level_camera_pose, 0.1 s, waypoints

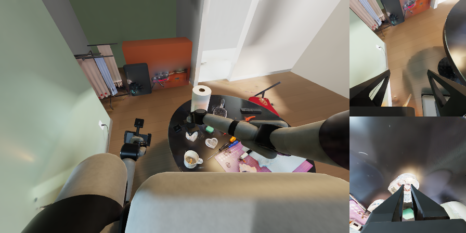R 97 632 459, 1 100 -1, -35 1 94, 16. L -206 563 396, -14 64 76, 98 21 -1, 89. Base. Camera 668, 0 72 70, 100 1 0
R524658365501600499465501594016 L448641349486564576598521499089 B500500500

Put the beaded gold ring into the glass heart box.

R524658365501600499465501594029 L449641349487564576598521499089
